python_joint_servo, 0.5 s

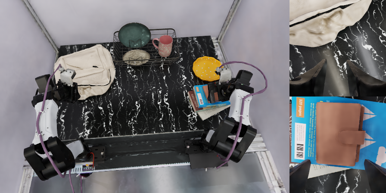R joints -33 65 44 -41 -23 -37, 233 -400 106, 58 9 -81, 17 -99 1, 88. L joints 19 64 48 -37 27 30, 280 341 147, 67 -25 -70, -35 -94 0, 33. Camera -188 -5 932, 48 -1 -88, -7 -100 -2
right.servo_j([-0.576, 1.140, 0.771, -0.714, -0.400, -0.640])
right.gripper.move(0.088)
left.servo_j([0.326, 1.116, 0.843, -0.640, 0.467, 0.526])
left.gripper.move(0.033)

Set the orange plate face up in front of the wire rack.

right.servo_j([-0.126, 1.361, 0.992, -0.478, -0.025, -0.473])
right.gripper.move(0.042)
